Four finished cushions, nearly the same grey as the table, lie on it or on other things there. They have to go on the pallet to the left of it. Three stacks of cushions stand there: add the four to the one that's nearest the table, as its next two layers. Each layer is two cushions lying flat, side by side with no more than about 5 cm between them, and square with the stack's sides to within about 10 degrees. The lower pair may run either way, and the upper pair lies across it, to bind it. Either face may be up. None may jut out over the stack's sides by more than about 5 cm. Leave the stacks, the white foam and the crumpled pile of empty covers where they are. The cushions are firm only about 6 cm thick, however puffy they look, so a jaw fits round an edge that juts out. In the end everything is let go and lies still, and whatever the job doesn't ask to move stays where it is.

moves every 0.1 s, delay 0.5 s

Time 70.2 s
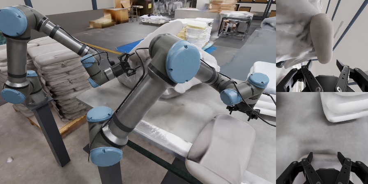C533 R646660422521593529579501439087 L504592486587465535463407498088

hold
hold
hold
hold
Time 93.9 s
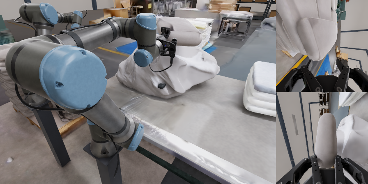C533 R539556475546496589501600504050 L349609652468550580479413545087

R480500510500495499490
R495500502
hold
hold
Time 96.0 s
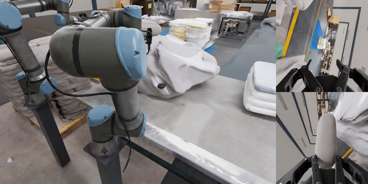C533 R498554506505500600500600500050 L404562599540522589493404527087

L554496472505519499500
L598492438510535498500
L624488403514547498500
L582493428510533499500
L571493419511532498500
L559494417511530497500
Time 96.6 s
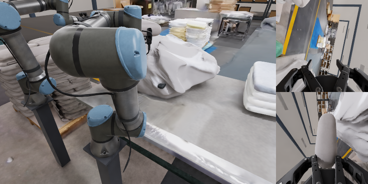C533 R498554506505500600500600500050 L408561597545520587494404526087

L558494411511531497500
L524498457505515499500
L505501489501504500500
hold
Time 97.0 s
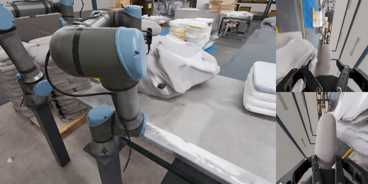C533 R498554506505500600500600500050 L443557570580508559501401513087

hold
hold
hold
hold
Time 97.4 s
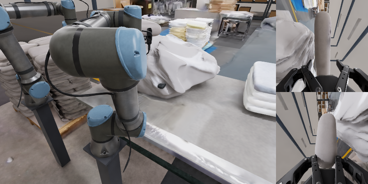C533 R498554506505500600500600500050 L458555547594501534500400503087

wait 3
L516500507
L545502519499501499500
L559504522
L539503513
L513501503
L500498499
L500498499
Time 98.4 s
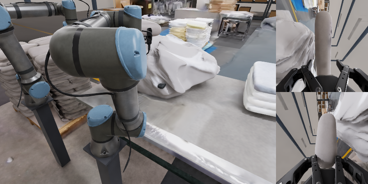C533 R498554506505500600500600500050 L462556548594501534500400503087

L500498499
L500498499
hold
hold
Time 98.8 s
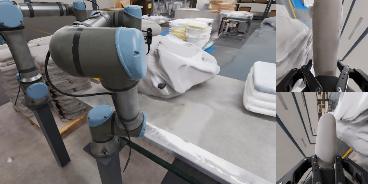C533 R498554506505500600500600500050 L474557553594501533500400504087

L500499500500500499460
L500499500500500499460
L500500500500500500460
L500501500500500501460
L500501500500500500460
R499500500499500500460 L501500500500500499460
R499500500499500500460 L500500500500500500460
R500500501499500501460 L500500500500500500460
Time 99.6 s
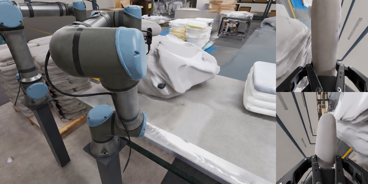C533 R498554506505500600500600500050 L474556553594500533499400504062

hold
hold
hold
hold
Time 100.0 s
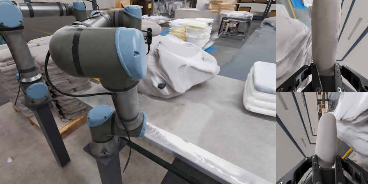C533 R498554506505500600500600500047 L474557553594500533499400504047

hold
hold
hold
hold
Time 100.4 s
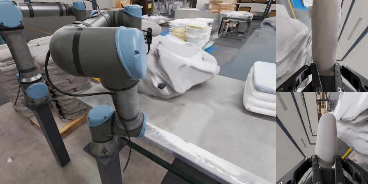C533 R498554506505500600500600500047 L474557553594500533499400503047

R499500499500500500540
R499500499500500500540
R499500499500500500540
R500500499500500500532 L500500500500500500460
R500500497500500500519 L500500500500500500460
R500500495500500500505 L500500500500500500460
R500501491
R500501488
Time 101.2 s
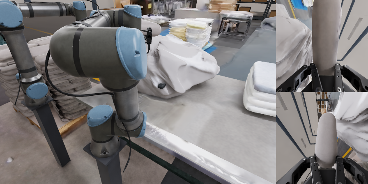C533 R497554506505500600499600500063 L474557553594500533499400503050

R500500486
R500500486
R500500490
R500500491
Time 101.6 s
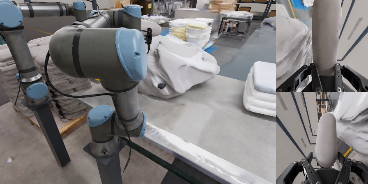C533 R497554505505500600499600500088 L474557553594500533499400504050

R499500491
R499500490
R500500491
R500500492
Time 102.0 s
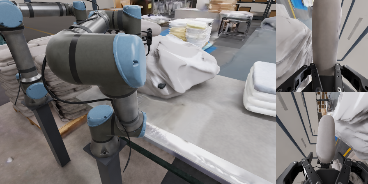C533 R497554500505500600499600500088 L474557553594500533499400504050

R500501492
R500501493
R500499494
R500498495
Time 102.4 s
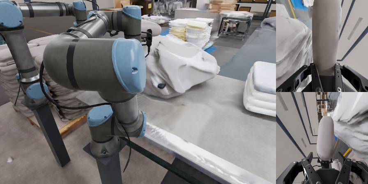C533 R497554497505500600499600500088 L474557553594500533499400504050

R500498495
R500497496
R500497496
R500497497
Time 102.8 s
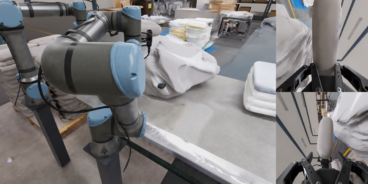C533 R497554495505500600499600500088 L474557553594500533499400504050

R500498498
R500495495
R500492492
R500492493
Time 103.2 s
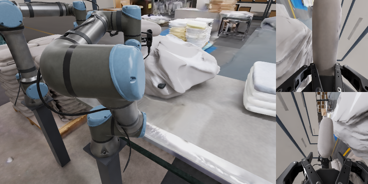C533 R497554493505500600499600500088 L474557553594500533499400504050

R500496497
hold
hold
L497500506
